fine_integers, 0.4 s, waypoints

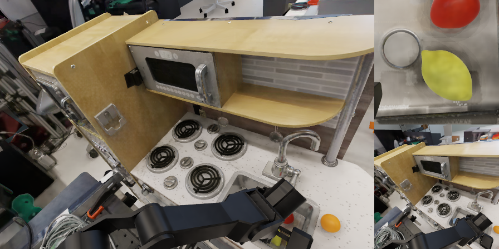R 533 -213 11, 35 -6 -93, 1 -100 6, 86. Camera 324 -282 618, 46 59 -67, 62 -75 -23
53256,-21317,1055,30296,266,5556,8600

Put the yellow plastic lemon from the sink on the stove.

53144,-21426,460,30276,375,5567,8600
